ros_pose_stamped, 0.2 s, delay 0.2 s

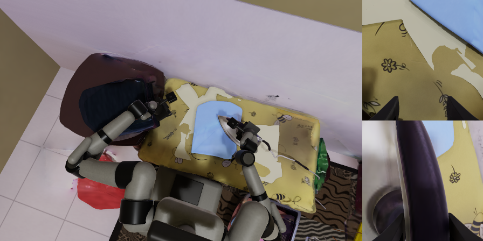R 470 -158 167, 52 9 -85, 82 -31 48, 32. L 420 230 190, 31 -43 -85, -69 -71 11, 38. Camera 119 58 1181, 27 9 -96, 33 -94 0
right_pose: {position: {x: 0.4695, y: -0.1583, z: 0.1669}, orientation: {x: 0.771, y: 0.574, z: 0.246, w: 0.127}}
right_gripper: {position: 0.0321}
left_pose: {position: {x: 0.4204, y: 0.2304, z: 0.1902}, orientation: {x: 0.896, y: -0.348, z: 0.231, w: 0.151}}
left_gripper: {position: 0.0378}

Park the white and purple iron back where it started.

right_pose: {position: {x: 0.4742, y: -0.2153, z: 0.1755}, orientation: {x: 0.797, y: 0.533, z: 0.243, w: 0.148}}
right_gripper: {position: 0.0000}
left_pose: {position: {x: 0.4194, y: 0.2298, z: 0.1893}, orientation: {x: 0.895, y: -0.348, z: 0.234, w: 0.152}}
left_gripper: {position: 0.0394}
